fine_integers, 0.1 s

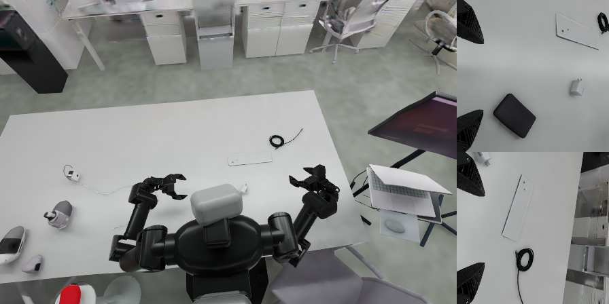R 375 -436 230, 74 34 -58, 39 -92 -3, 92. L 392 185 91, 10 -68 -73, -99 -4 -10, 92. Camera -107 -37 1415, 48 -3 -88, -9 -100 -2
37506,-43602,23041,-25667,-5042,-13191,9240,39223,18458,9146,18153,-18234,8179,9240

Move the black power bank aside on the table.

37506,-43602,23041,-25667,-5042,-13191,9240,37947,16388,8767,16685,-19579,7238,9240
